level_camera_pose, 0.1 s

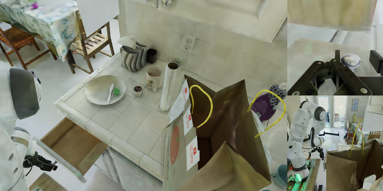R -438 901 315, 41 91 9, -79 30 53, 54. Camera 756, 0 76 64, 100 -1 0
R391725329541591509421530553054

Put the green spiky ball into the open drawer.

R391725328541591508421531552055
